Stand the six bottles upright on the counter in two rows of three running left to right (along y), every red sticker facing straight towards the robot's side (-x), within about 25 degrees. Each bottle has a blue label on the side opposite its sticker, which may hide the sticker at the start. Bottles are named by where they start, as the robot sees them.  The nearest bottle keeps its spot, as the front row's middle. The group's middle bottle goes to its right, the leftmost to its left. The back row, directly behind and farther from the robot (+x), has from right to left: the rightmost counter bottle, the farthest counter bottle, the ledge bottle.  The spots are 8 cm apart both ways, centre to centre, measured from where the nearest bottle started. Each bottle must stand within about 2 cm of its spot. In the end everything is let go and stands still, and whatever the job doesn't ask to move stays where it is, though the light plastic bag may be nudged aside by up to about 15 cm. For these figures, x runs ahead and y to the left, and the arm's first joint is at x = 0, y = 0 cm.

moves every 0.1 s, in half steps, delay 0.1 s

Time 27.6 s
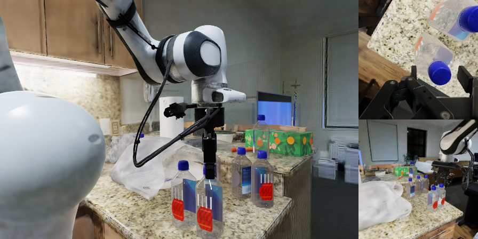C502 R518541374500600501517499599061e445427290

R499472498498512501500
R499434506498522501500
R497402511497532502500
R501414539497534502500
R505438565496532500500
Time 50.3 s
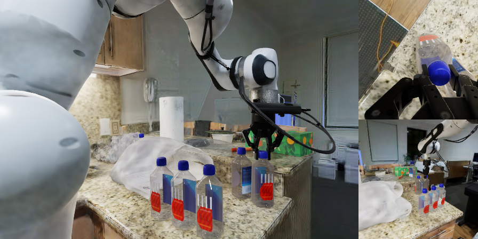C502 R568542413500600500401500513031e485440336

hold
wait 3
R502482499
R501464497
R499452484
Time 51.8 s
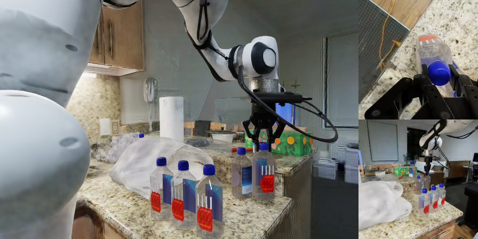C502 R568534410501600500401501514031e481437333

R501498494
R503496498
R503496501
R504496502
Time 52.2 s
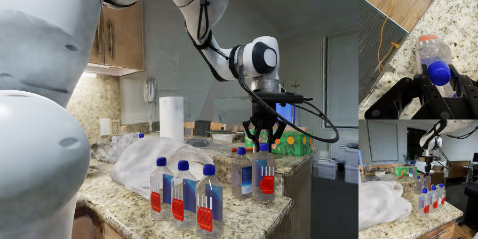C502 R567535409500600499401500513031e481437332

R503496505
R503498505
R502500503
hold
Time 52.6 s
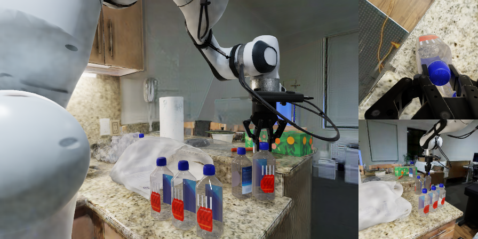C502 R568534409500600499401500513031e481437332

hold
hold
hold
hold
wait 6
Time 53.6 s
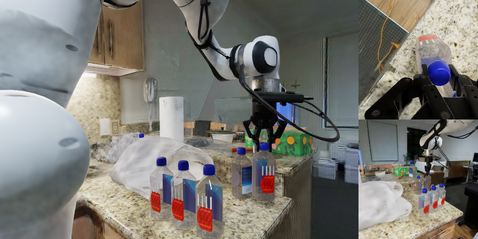C502 R568534409500600499401500513031e481437332

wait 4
R491500489500508500490
R484502477500518500490
R460506459500532500490
R435508441500542500490
R438504446502536499490
R424500450504536495490
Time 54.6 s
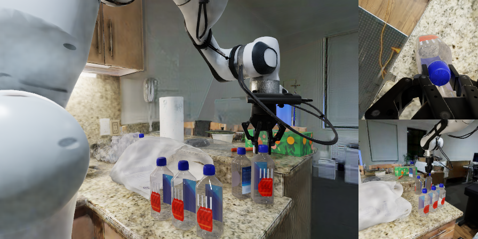C502 R564536405498600497404498527031e479435330

R413500455504538495490
R412502461504536495490
R400504461504536495490
R397504460506538494490
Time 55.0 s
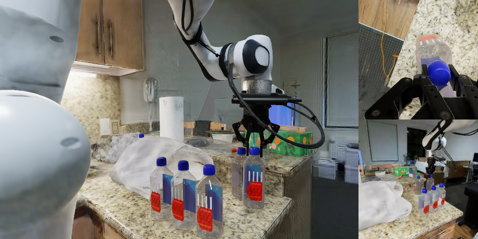C502 R554536400497600497409498541031e472431324

R397504460505538492490
R401502458505540492490
R408500458505538492490
R419500461503534493490
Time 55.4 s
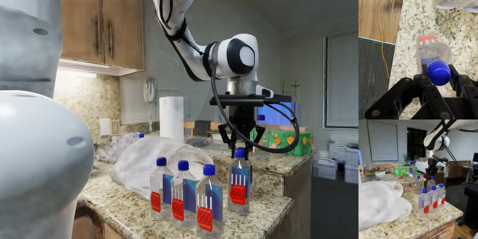C502 R541537396497600498417499556031e465428318

R438500468503528493490
R451506474505524492490
R460512478505522492490
R464514480503520493490
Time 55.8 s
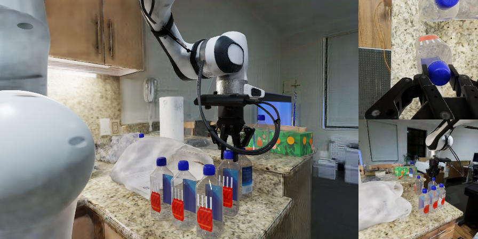C502 R534537393497600498424499565031e460427313

R468514482503518493490
R473510486503514493490
R480512491503512493490
R484514493504510495490
